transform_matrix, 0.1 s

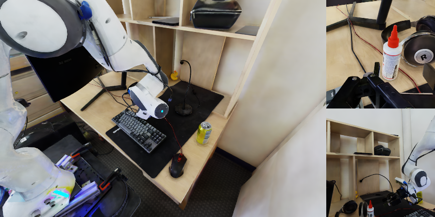R 573 64 124, 42 83 -38, 89 -46 0, 68. Camera 94 -467 628, 61 44 -65, 58 -81 -1
matrix: 0.174 0.890 0.421 0.573 0.332 -0.456 0.826 0.064 0.927 -0.004 -0.375 0.124; gripper: 0.068

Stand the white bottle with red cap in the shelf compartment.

matrix: 0.174 0.890 0.422 0.574 0.334 -0.456 0.825 0.067 0.926 -0.003 -0.376 0.121
